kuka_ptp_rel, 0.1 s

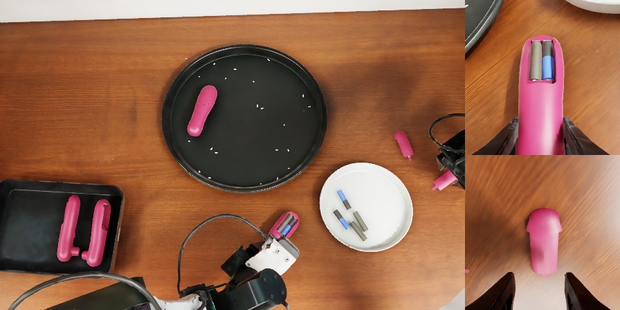R joints -21 114 76 -53 -2 35, 336 -374 44, 1 3 -100, -83 -56 -3, 36. L joints -67 92 17 29 -30 -8, 188 -2 32, 67 -38 -64, -63 -74 -23, 31. Camera 29 37 925, 37 3 -93, 0 -100 -3

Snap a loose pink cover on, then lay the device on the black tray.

R: PTP_REL {A1 0.06, A2 -0.17, A3 -0.26, A4 0.37, A5 0.00, A6 0.06}
R: GRIP(36.7)
L: GRIP(17.5)
